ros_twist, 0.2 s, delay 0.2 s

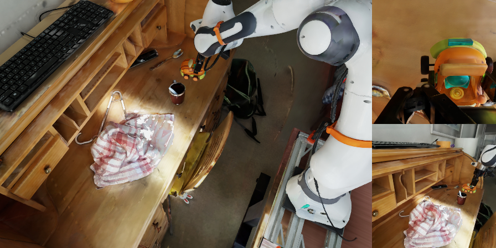R 604 -308 289, 20 4 -98, -28 96 -2, 64. Camera 276 424 1113, 24 -46 -86, -88 -47 0

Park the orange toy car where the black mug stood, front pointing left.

twist: {linear: {x: -0.005, y: 0.023, z: 0.101}, angular: {x: 0.01, y: 0.01, z: 0.00}}
gripper: {position: 0.024}
